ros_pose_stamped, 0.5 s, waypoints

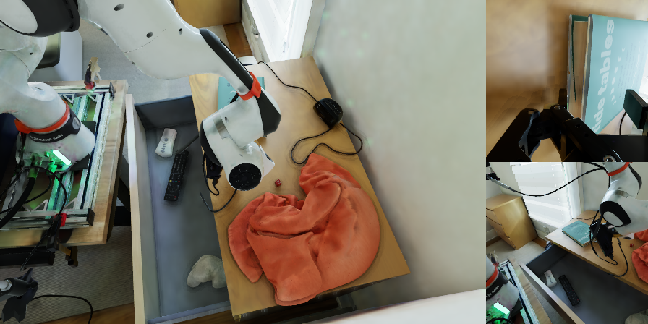R 520 1 42, 3 77 -64, 2 64 77, 62. Camera 479 -539 843, 4 47 -88, 100 -6 1
pose: {position: {x: 0.5196, y: 0.0013, z: 0.0425}, orientation: {x: 0.014, y: 0.905, z: 0.425, w: 0.007}}
gripper: {position: 0.0625}

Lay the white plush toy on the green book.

pose: {position: {x: 0.4958, y: -0.0573, z: 0.0725}, orientation: {x: 0.018, y: 0.926, z: 0.377, w: 0.021}}
gripper: {position: 0.0620}
